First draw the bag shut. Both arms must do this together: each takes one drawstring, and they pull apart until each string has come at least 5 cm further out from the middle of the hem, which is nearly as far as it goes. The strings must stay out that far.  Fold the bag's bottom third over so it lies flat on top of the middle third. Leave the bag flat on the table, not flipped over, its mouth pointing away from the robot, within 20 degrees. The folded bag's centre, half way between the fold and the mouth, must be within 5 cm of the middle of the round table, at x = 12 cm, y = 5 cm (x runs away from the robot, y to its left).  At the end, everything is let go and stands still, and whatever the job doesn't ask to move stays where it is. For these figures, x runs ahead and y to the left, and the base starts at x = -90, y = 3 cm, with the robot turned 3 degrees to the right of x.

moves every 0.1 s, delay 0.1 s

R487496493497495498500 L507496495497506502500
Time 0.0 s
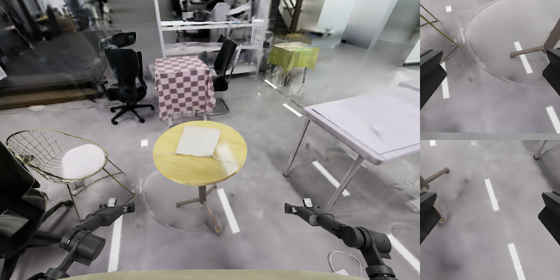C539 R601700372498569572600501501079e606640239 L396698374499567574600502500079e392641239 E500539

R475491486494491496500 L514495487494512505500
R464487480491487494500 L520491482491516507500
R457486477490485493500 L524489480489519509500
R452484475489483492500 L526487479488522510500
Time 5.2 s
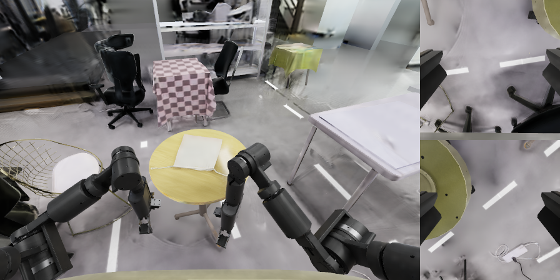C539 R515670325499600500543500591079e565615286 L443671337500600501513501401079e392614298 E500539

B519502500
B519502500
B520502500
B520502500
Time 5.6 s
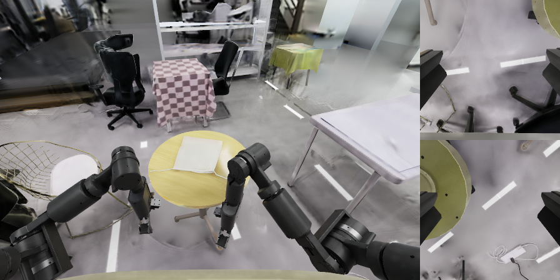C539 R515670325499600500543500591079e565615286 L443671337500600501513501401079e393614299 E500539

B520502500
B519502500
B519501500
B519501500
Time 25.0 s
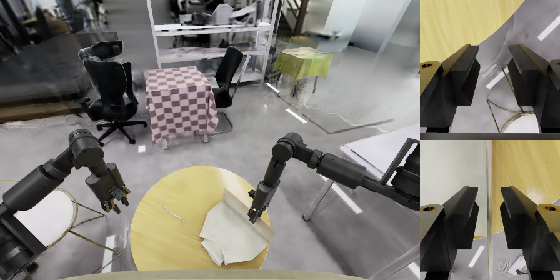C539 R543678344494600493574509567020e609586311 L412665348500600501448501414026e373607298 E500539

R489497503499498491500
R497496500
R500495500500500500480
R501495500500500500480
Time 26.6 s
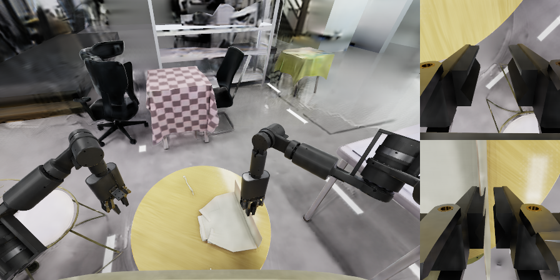C539 R540676348502599489599500516007e593583313 L412665348500600501448501414026e373607298 E500539

R488500485498527500500
R486500482498528500500e504517494
R482500480498528501500e503519493
R479501478498528501500
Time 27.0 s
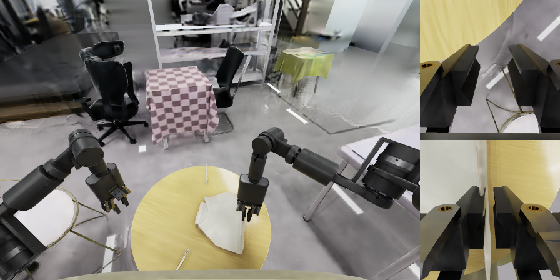C539 R534675341496599487596501472007e595588312 L412665348500600501448501414026e373607298 E500539

R474501478497527502500
R471501479497527502500
R467500481497528502500
R464500482498527503500
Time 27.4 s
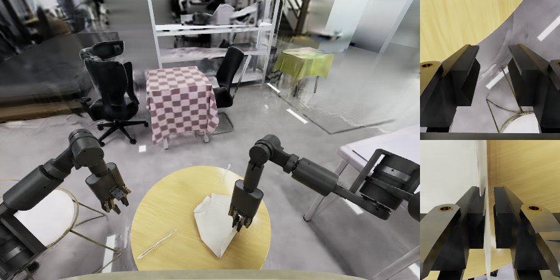C539 R524676332488598487574500433007e594594309 L412665348500600501448501414026e373607298 E500539

R461500485498526504500
R459501488497526504500e482519487
R456500493498525505500e477518486
R454500495498524505500
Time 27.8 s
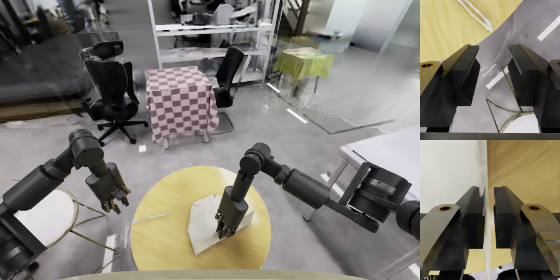C539 R507676327478597491540501408007e588601305 L412665348500600501448501414026e373607298 E500539

R457500499499521505500
R461500502500518504500
R470500503500514503500
R476499502500509503500
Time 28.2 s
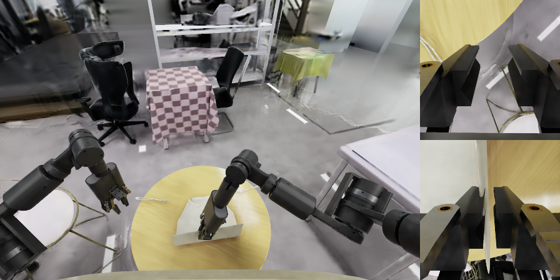C539 R489676327470595498510501401007e579605301 L412665348500600501448501414026e373607298 E500539

R488500502500505502500
R497500500
hold
hold
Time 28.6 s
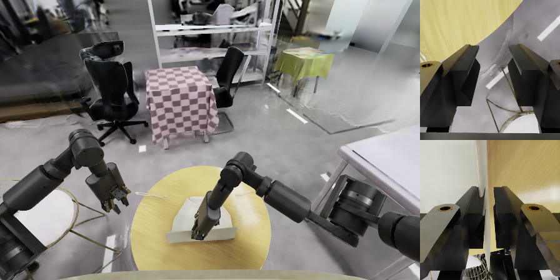C539 R484675327467594500504501400007e576605299 L412665348500600501448501414026e373607298 E500539

hold
hold
R500502504500500501514
R500503509500500502509
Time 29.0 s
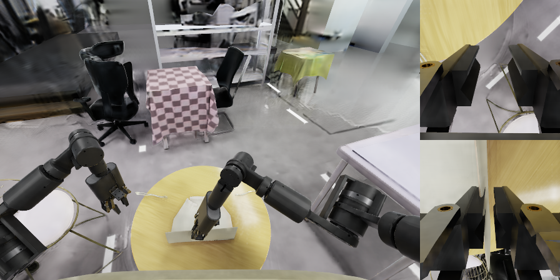C539 R484675327467594500504501400008e576605299 L412665348500600501448501414026e373607298 E500539

R499507515500501506524
R499510521499502509517
R500515522499505510532
R499517521500508511522
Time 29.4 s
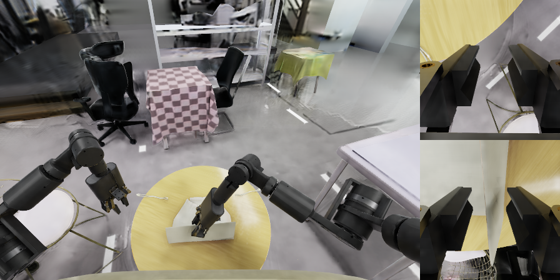C539 R483679335457590500501501400034e580608298 L412665348500600501448501414026e373607298 E500539

R499518518500508509521
R500517516500508507510
R500513515501507505506
R500511514500505502500
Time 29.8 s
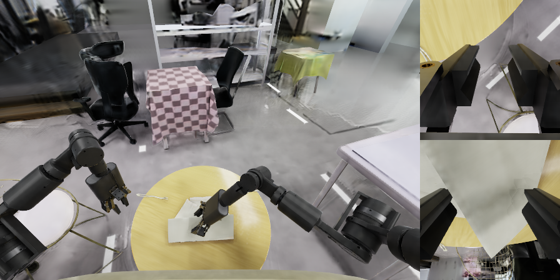C539 R483686342447584506490501401058e585614294 L412665348500600501448501414026e373607298 E500539

R500506512500503501500
R499502511500502500500
R499500506
R499499502
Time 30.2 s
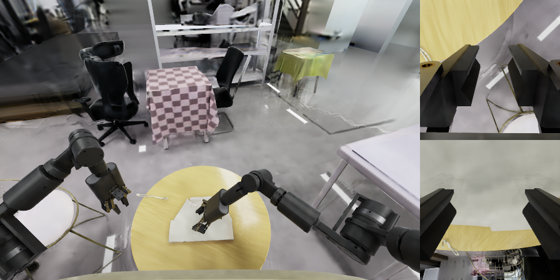C539 R484689347446584508485500401058e584614294 L412665348500600501448501414026e373607298 E500539

hold
hold
R507491499
R514482498
R525478499
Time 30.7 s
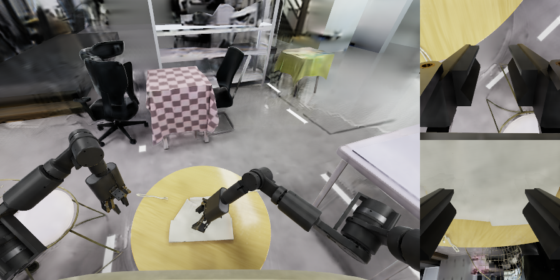C539 R484685347446584508485500401058e586614295 L412665348500600501448501414026e373607298 E500539

R533476499
R544478501
R550481502
R557485503e544503492
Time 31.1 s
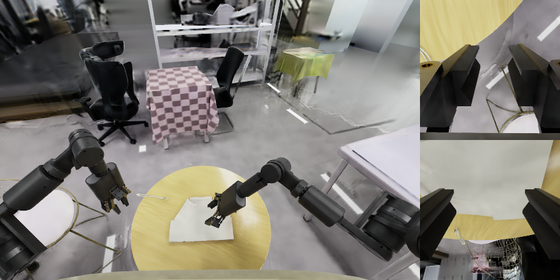C539 R500676347446584508486501401058e600614295 L412665348500600501448501414026e373607298 E500539

R559487504e543503489
R558487504
R560487504
R555488503
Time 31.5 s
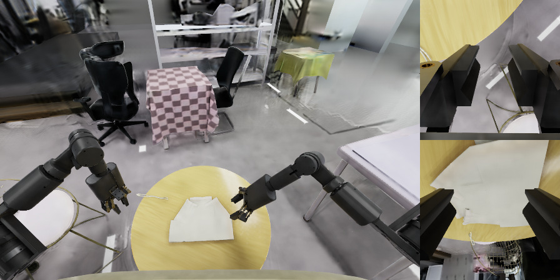C539 R524669349446584509485501401058e618613292 L412665348500600501448501414026e373607298 E500539

R550489503
R539492502
R529493502e516498491
R516497501e507501494
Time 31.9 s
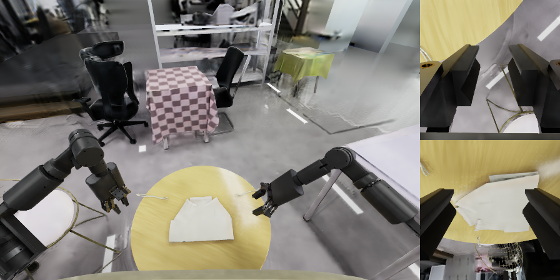C539 R544665350446584509485501401058e632610289 L412665348500600501448501414026e373607298 E500539

R503500500
hold
hold
hold
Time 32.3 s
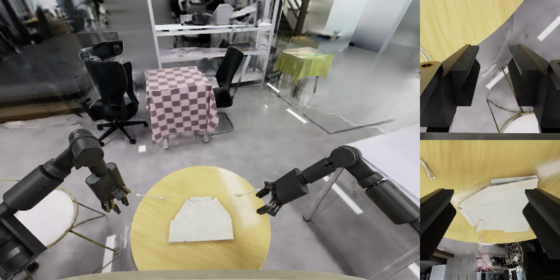C539 R546664350446584509484501401058e633610288 L412665348500600501448501414026e373607298 E500539

hold
hold
hold
hold
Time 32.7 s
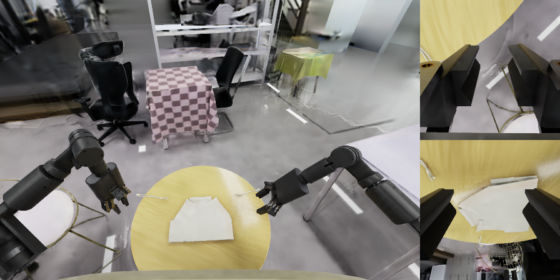C539 R546664350446584509484501401058e633610288 L412665348500600501448501414026e373607298 E500539

hold
hold
hold
hold
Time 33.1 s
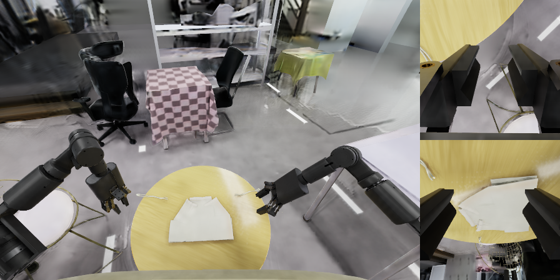C539 R546664350446584509484501401058e633610288 L412665348500600501448501414026e373607298 E500539

hold
hold
hold
hold
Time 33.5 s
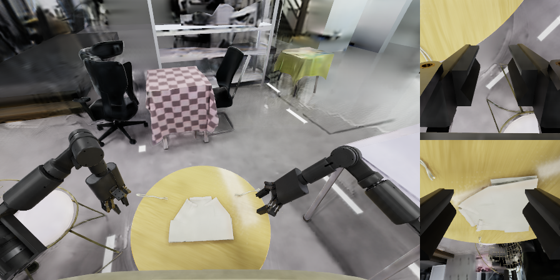C539 R546664350446584509484501401058e633610288 L412665348500600501448501414026e373607298 E500539

done
